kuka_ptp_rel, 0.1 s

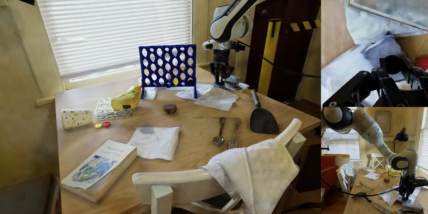R joints -10 44 -4 -92 4 136 -98, 671 -158 42, -1 0 -100, -99 12 1, 30. Camera 161 717 451, 65 -59 -48, -70 -71 -7

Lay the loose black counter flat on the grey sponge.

PTP_REL {A1 -0.04, A2 0.17, A3 0.01, A4 0.06, A5 0.01, A6 0.11, A7 -0.03}
GRIP(0.0)
